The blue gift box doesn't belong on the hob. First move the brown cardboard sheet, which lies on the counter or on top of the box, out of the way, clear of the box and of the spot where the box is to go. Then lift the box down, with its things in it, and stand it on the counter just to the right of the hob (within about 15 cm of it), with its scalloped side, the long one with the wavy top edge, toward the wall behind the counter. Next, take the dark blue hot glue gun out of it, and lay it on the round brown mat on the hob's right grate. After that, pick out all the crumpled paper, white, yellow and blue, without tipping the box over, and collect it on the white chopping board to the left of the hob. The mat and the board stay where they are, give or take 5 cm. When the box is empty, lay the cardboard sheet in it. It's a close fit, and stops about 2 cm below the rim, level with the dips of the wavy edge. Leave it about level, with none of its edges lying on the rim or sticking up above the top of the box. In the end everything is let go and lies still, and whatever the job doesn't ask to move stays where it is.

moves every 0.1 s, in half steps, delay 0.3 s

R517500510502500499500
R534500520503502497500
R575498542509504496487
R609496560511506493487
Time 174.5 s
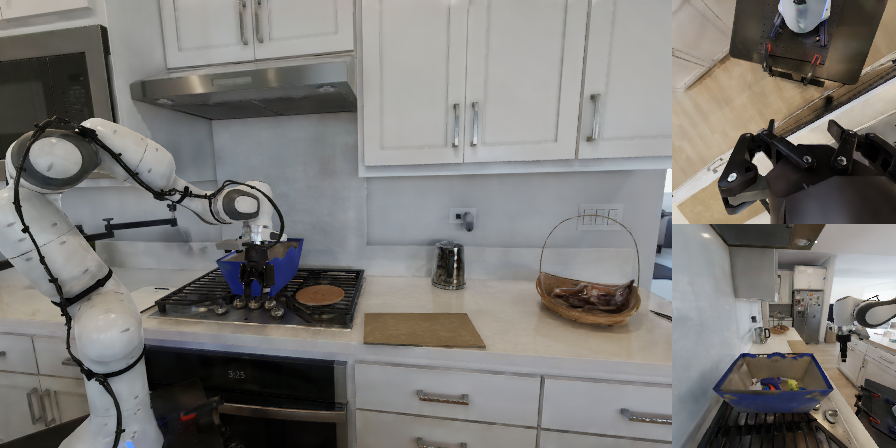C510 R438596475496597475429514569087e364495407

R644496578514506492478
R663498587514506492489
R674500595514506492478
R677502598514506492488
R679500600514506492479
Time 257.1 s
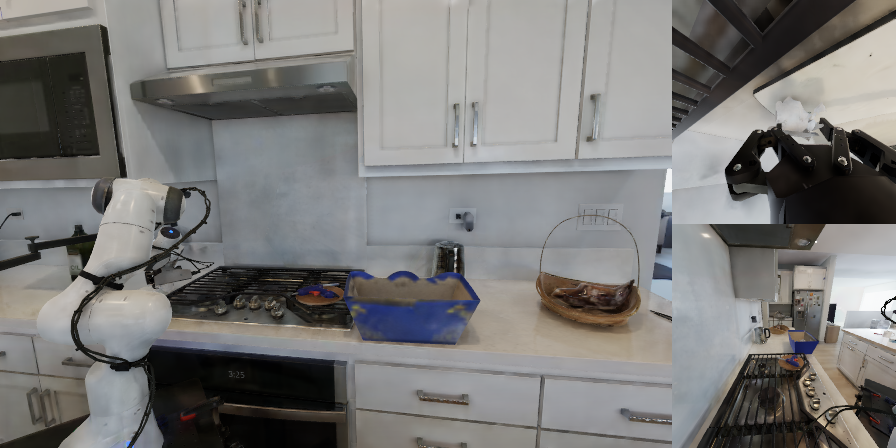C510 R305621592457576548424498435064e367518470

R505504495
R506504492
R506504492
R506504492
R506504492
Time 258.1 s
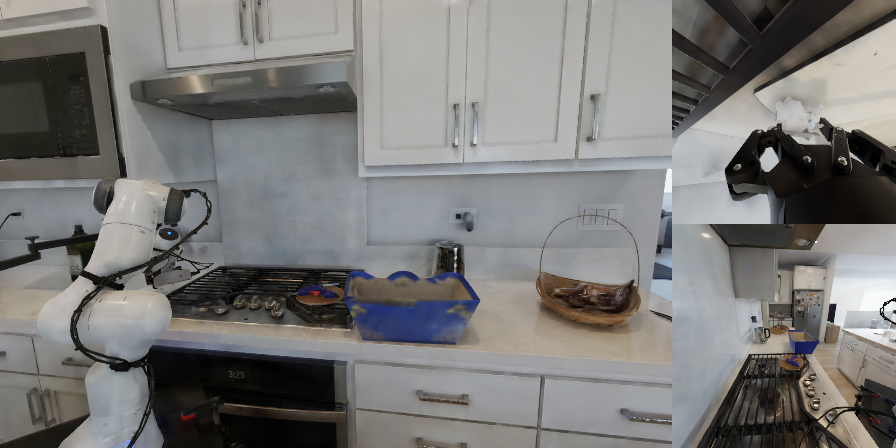C510 R305621593458575551423500436064e367519471

R502500493498500501518
R501500496500500500518
R499496498500500500512
R493484506
R492480508
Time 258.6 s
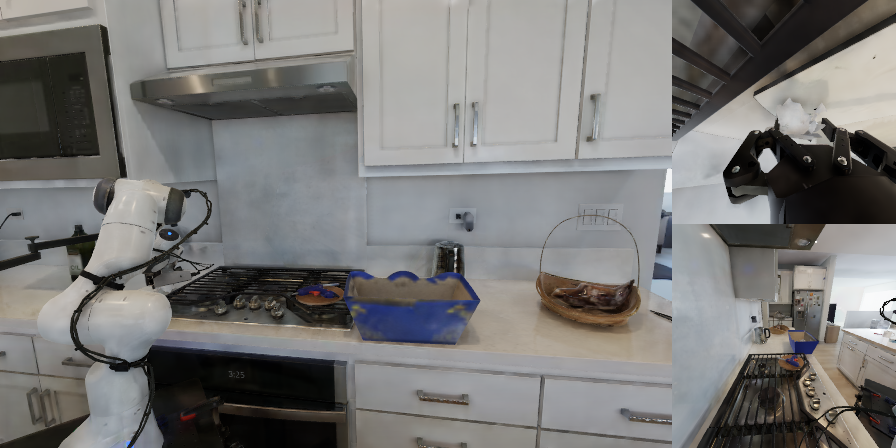C510 R306623592459576550422500437074e368519471

R492482508
R494488508
R496494507
R497498505
R497502505
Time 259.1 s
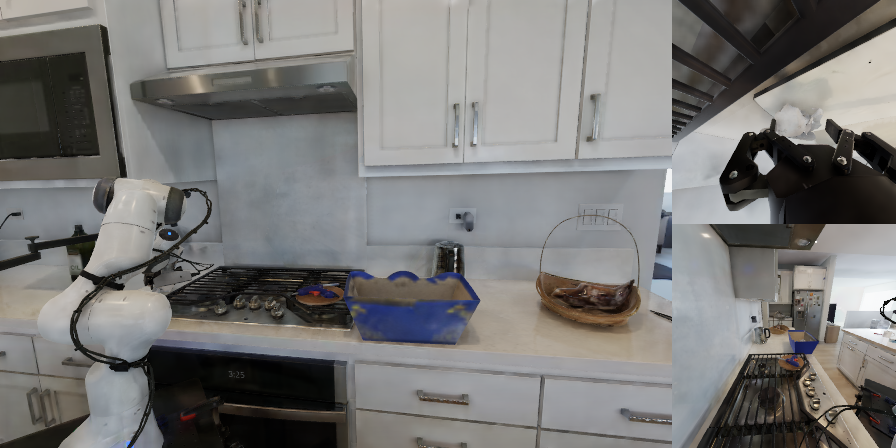C510 R306622591459576550423500437081e368518470

R497502503
R506486492
R516470481
R537434459
R559406435
R594404409489510497500
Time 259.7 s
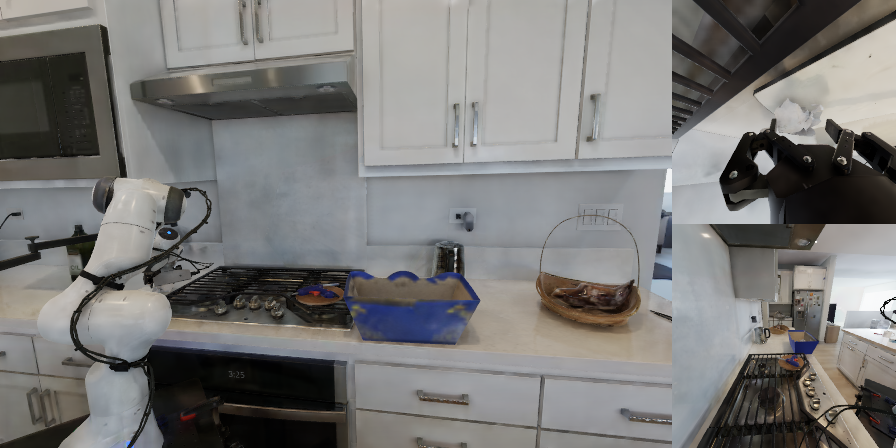C510 R306621592459576551422500437081e368517469

R622412391482518494500
R650436380472530489491
R671456372467538486491
R683470369465544484487
R683476369463546485495
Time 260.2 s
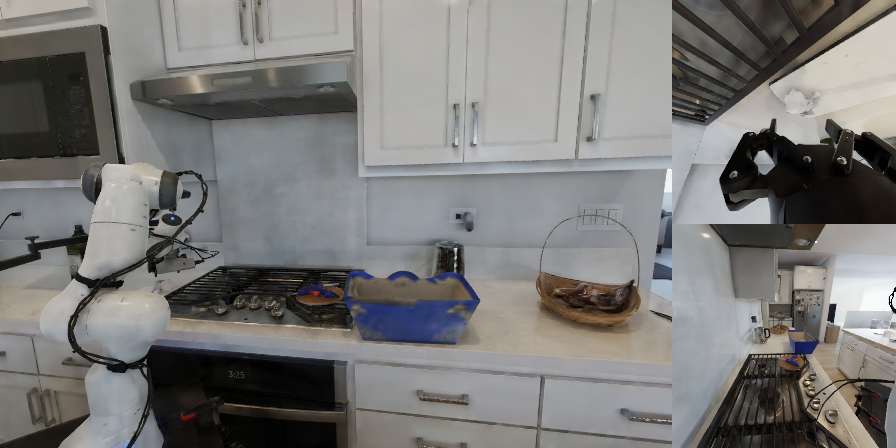C510 R317606586462577552419499442081e371507457

R681476372463548487491
R679476377463548487495
R678474383466546488491
R680474389466546488495
R679476395468544488491
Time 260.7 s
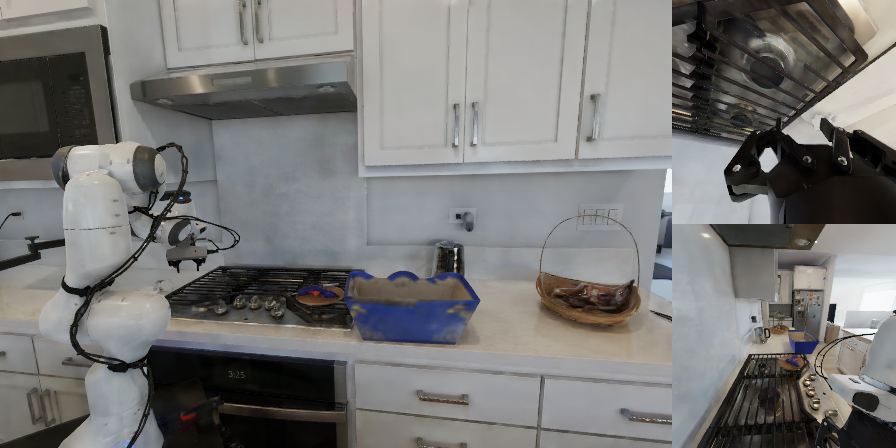C510 R353598566483590541405497469062e374496434

R679476401467544486495
R677476408475540490500
R676476415482534494500
R676474423489530497500
R677476425491528498500
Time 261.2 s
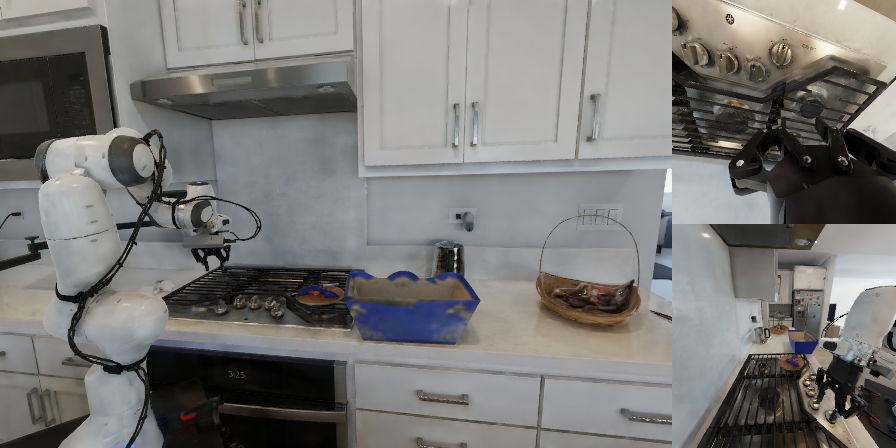C510 R384593551499596527400500495051e376494421

R675476427491524498500
R674476430491522498500
R675474435491520498500
R677474441491518498500
R678474447491518498500
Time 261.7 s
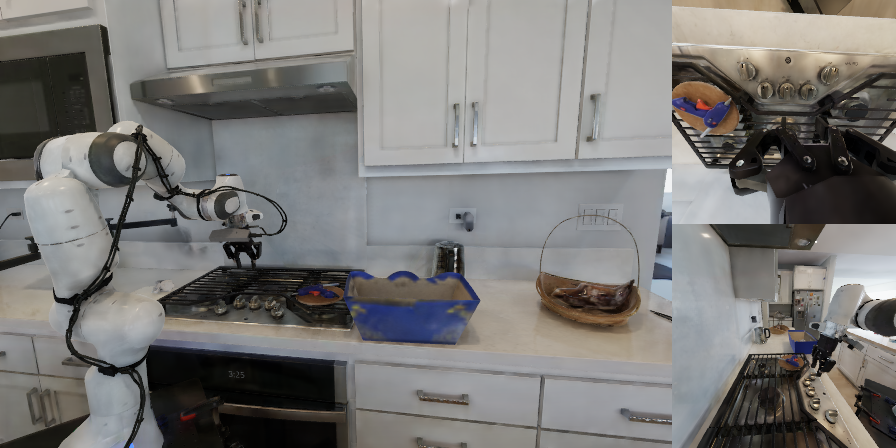C510 R419588539506598521402502518051e378493416

R680478453492518500500
R681482457490518501500
R683486458490518501500
R686490460490516501500
R688492461488514501500
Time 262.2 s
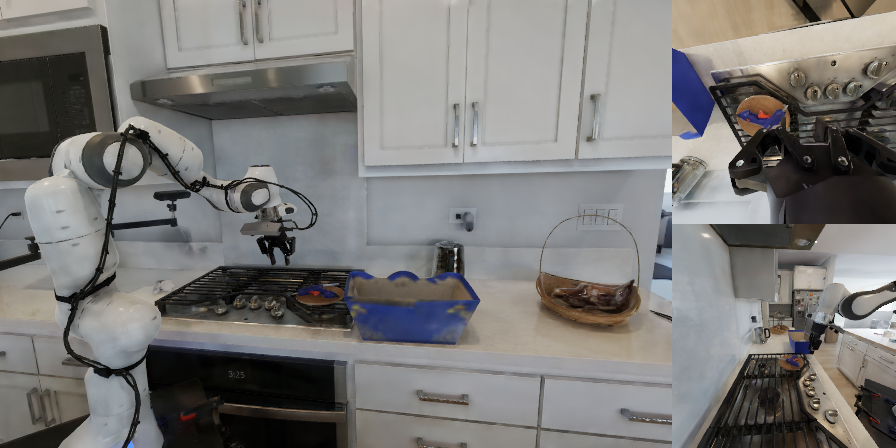C510 R452582527510598518406503535051e382494416

R690496461484504502500
R691500462481496505500
R691504464477490508500
R692508468478486510500
R693512472478484512500
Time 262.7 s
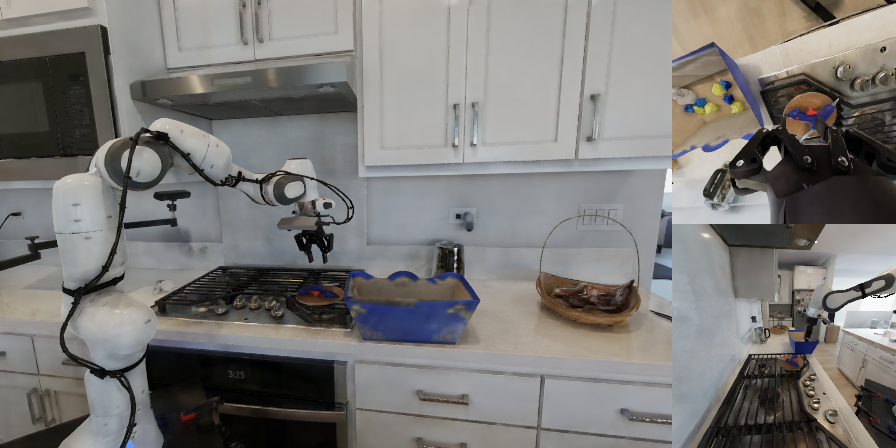C510 R486579516513598512412507546051e392496426

R694514474480484511500
R681518480482484511500
R670522485482484511500
R635542496488486509500
R611556506493486506500
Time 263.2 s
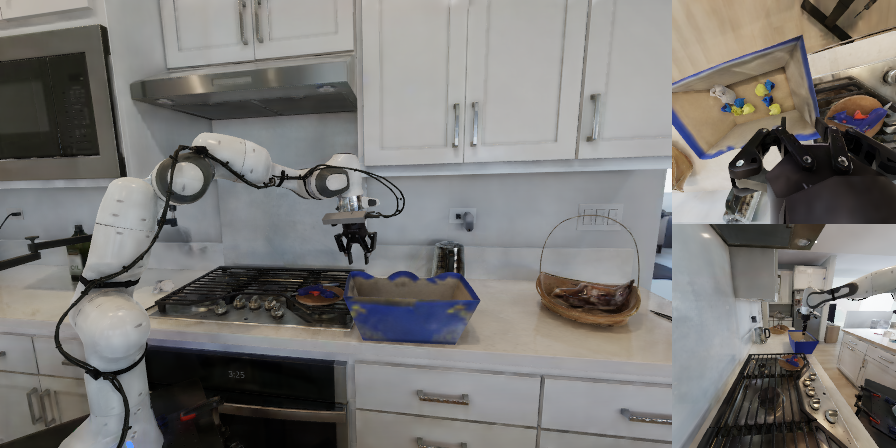C510 R520578505510599499410510542051e410507441

R575554518499488502500
R539556517499490504500
R517540516502490506500
R507522513503492505500
R504508509505492505500
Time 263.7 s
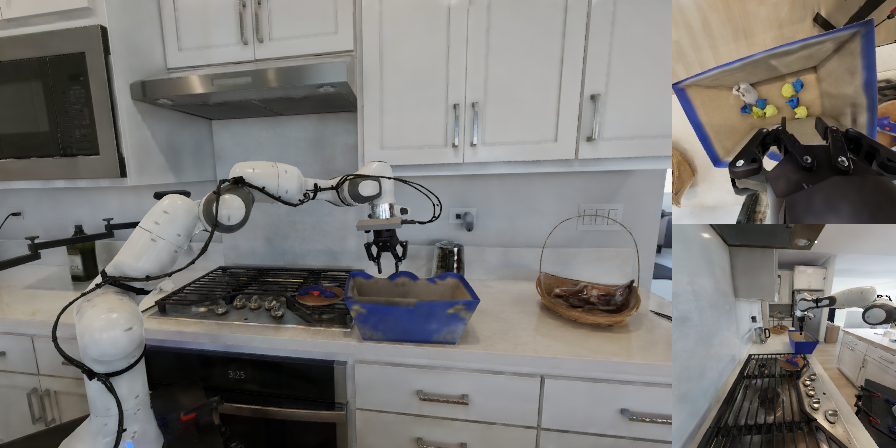C510 R540586501508599491408511539051e429525450

R502502506505492505500
R502504506505492505500
R499506504503494505500
R499508502503494505500
R499508502
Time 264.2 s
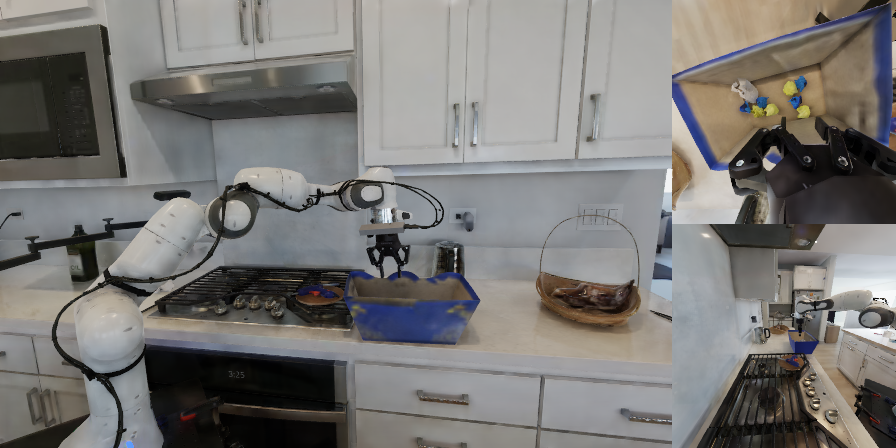C510 R542589502508599490408512538051e431529451

R501506502
hold
hold
hold
hold
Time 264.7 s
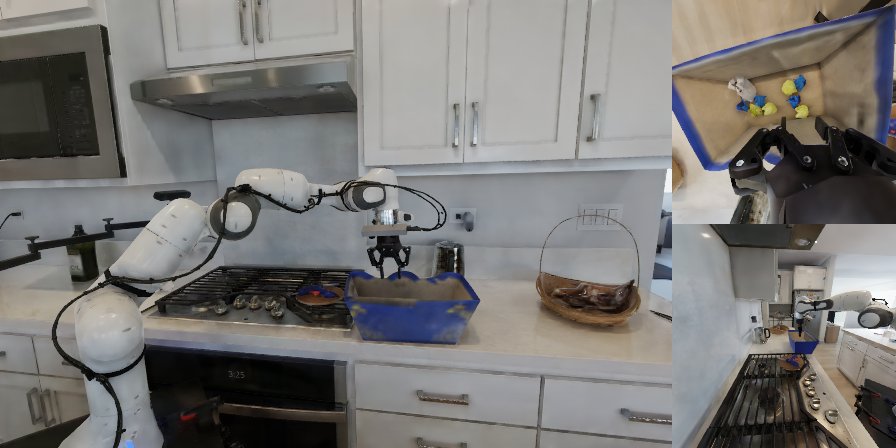C510 R542590502506599492407509535051e432530451

hold
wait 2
R502500501509500502500
R507502502519500503500
R509512504528498505508
R512520505534498504508
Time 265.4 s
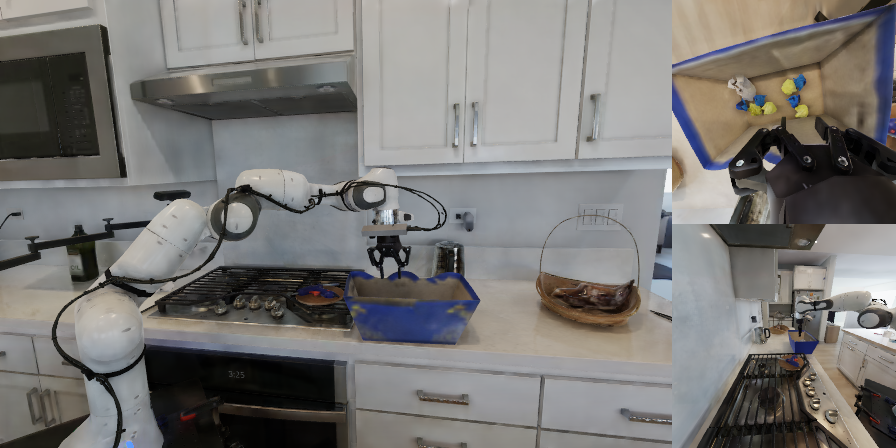C510 R542590503506600492407508535051e433530450

R502556508525498502506
R489586513516500500500
R475610521508500500500
R467622525
R468610521
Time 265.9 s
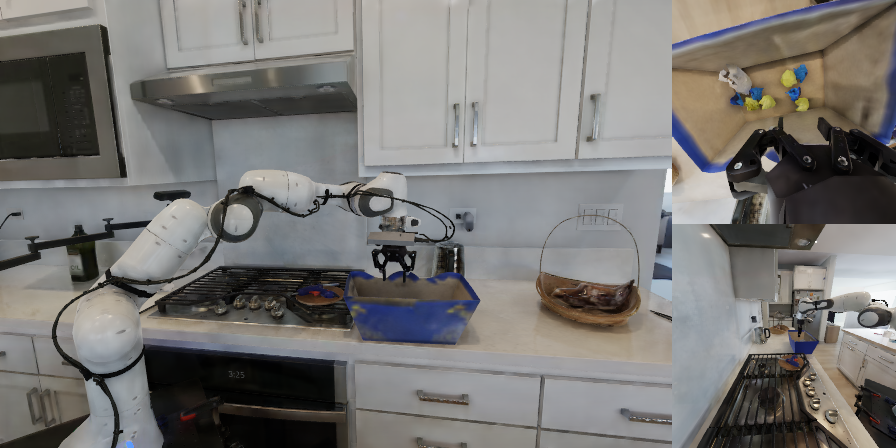C510 R545595504503600507406500535060e434530447

R475596517
R482580511
R488570509
R492562508
R496560507
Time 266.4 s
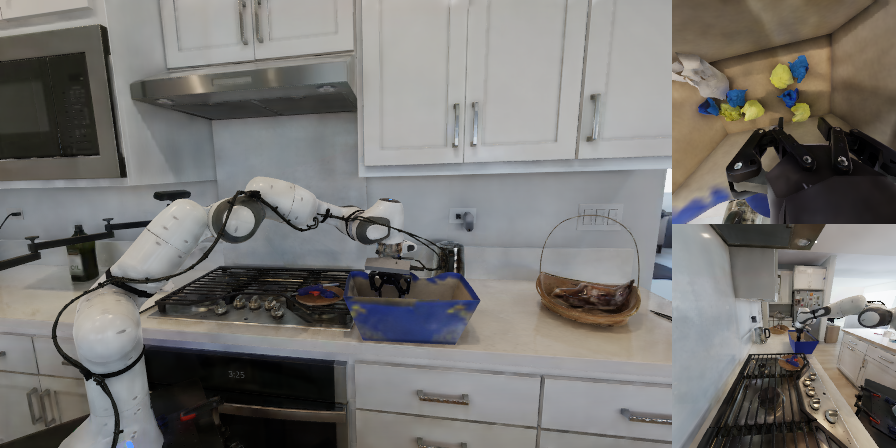C510 R542615508502600509406498535060e434530449

R498554507
R498552507
R499536504
R499522502
R499508502
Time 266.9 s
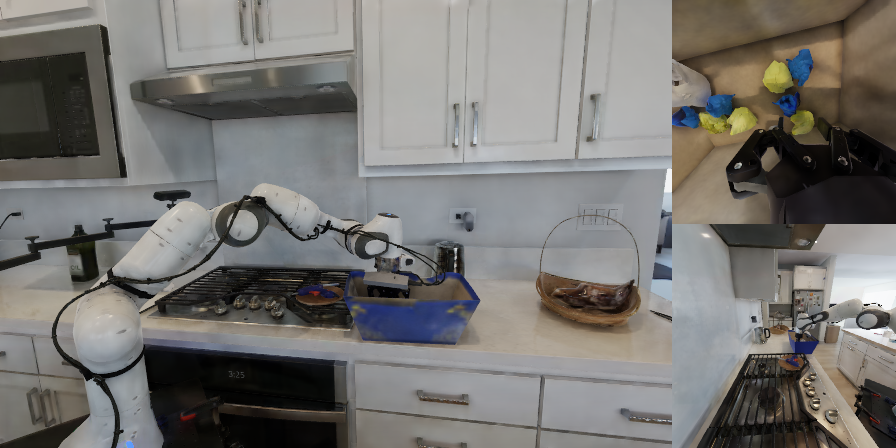C510 R541627509501600509406498535060e435533450

hold
R497502503501498496460
R497502503501498496460
R494502502501498496460
R494500500501500498460
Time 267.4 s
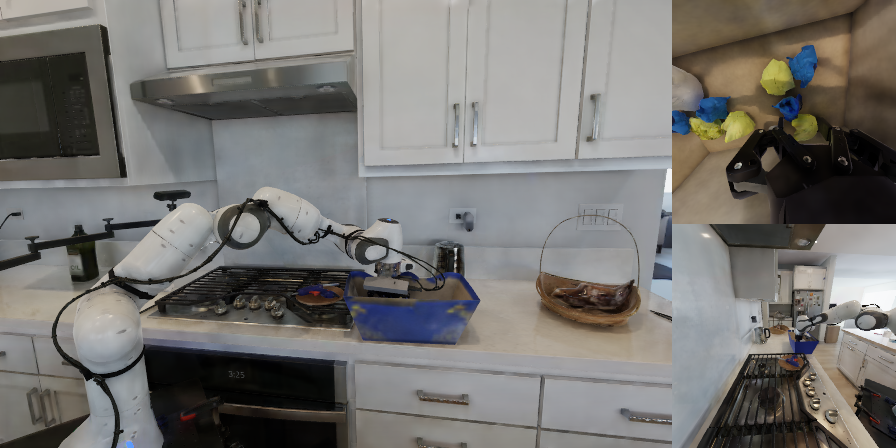C510 R541629509502600509406498535058e436534451

R491500496500500500464
R490502494500500500466
R493500496498500501466
R495500495498500501466
R497500497
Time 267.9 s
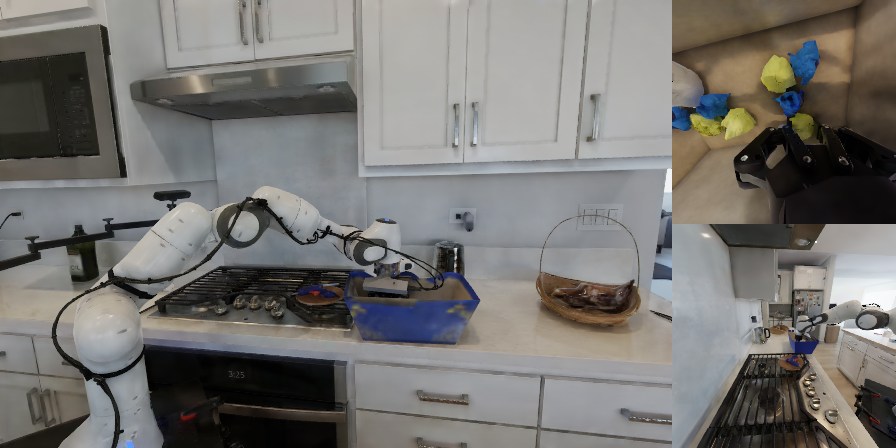C510 R541629510504599510406500535034e435533451

hold
R503500497
R503500497
R503500497
R503500497
